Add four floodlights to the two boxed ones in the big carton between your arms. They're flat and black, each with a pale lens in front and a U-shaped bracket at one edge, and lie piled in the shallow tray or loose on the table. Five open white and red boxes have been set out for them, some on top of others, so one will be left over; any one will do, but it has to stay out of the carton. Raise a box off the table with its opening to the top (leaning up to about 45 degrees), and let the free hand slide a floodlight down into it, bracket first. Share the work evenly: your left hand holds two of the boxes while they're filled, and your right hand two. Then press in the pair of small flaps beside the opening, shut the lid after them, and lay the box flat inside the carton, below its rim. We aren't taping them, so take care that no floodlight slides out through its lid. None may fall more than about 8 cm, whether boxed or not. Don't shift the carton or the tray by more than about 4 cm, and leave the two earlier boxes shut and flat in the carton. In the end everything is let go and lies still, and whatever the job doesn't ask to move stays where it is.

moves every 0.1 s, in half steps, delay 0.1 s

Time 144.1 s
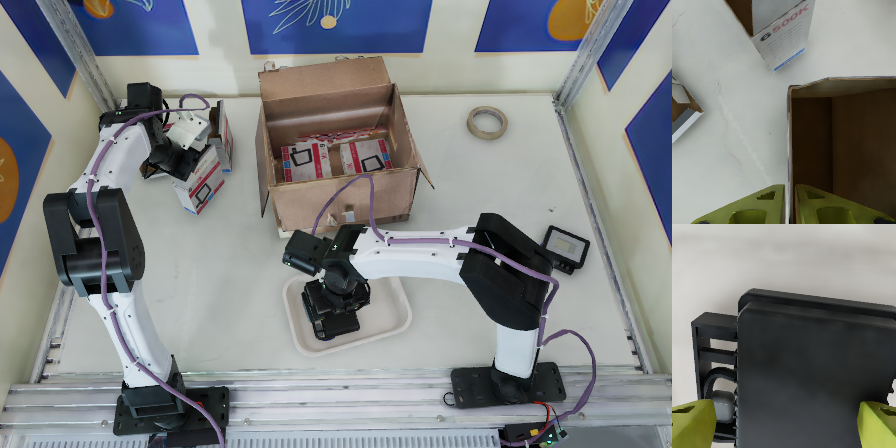C559 R499727338489599500593510535060 L425708410516591537587504451002

R519528492495502491500 L516546489486502492499
R517526491495504491500 L513532493488504496499
R516526492495504491500 L513532493488504496499
R518526494495504491500 L513532493488504496499
R518526494495504491500 L513532493488504496499
R519526492495504491500 L513532493488504496499
R517526491495504491500 L513532493488504496499
R517526491495504491500 L513532493488504496499
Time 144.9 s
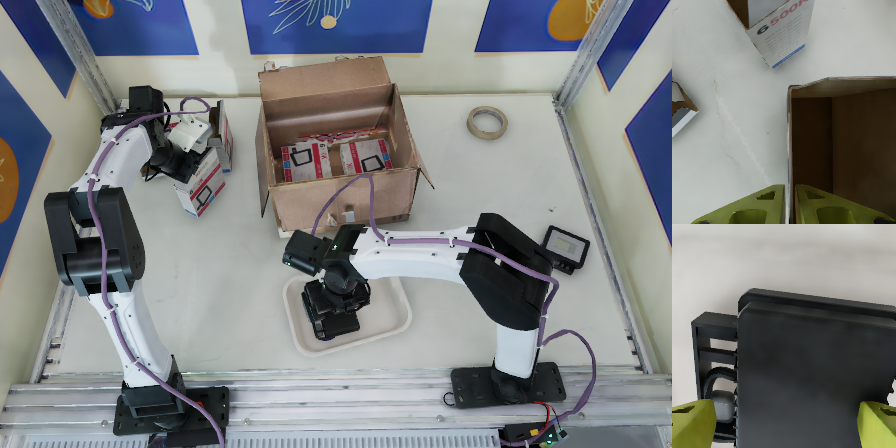C559 R499727338489599500593510535060 L425710410516592537587504452002

R518526494495504491500 L513530493489504494499
R518526494495504491500 L513520493491504495499
R518526494495504491500 L512506494495502496499
R517526491495504491500 L509496495
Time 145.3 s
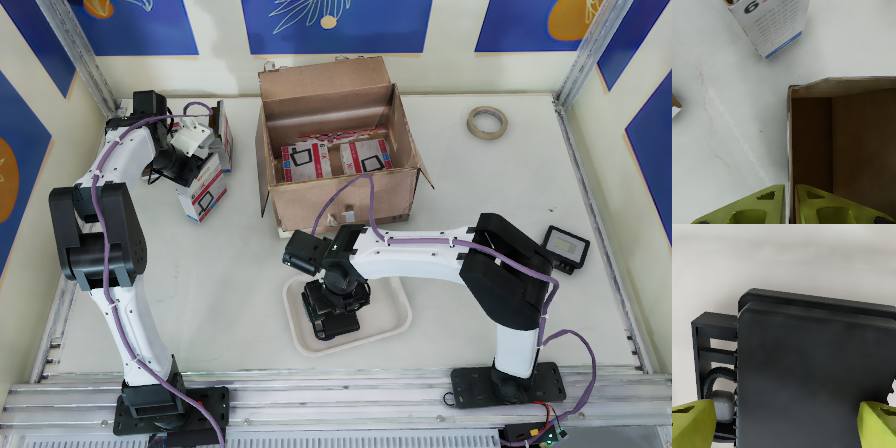C559 R499727338489599500593510535060 L425714409517593533587502451002

R517526491495504491500 L507494498
R518526494495504491500 L506494499
R518526494495504491500 L503496500
R518526494495504491500
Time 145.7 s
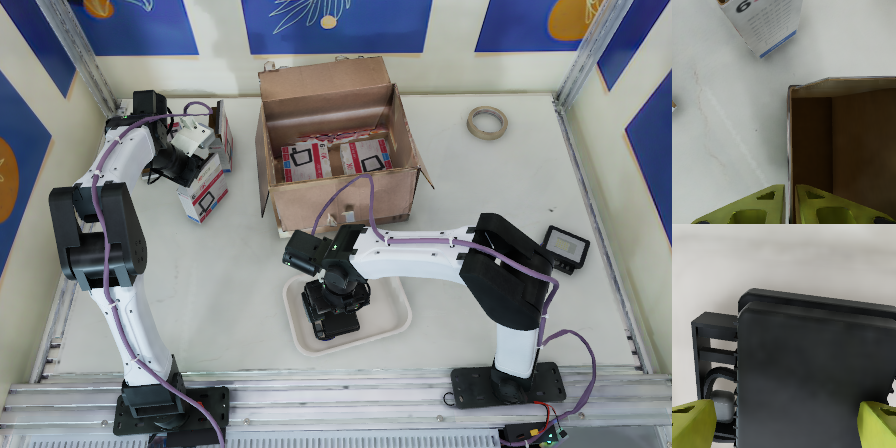C559 R499727338489599500593510535060 L426714409518593532587500451002

R517526491495504491500
R517526491495504491500
R520500498496504492500 L500500500500500500514
R525472504496504492500 L500500500500500500507
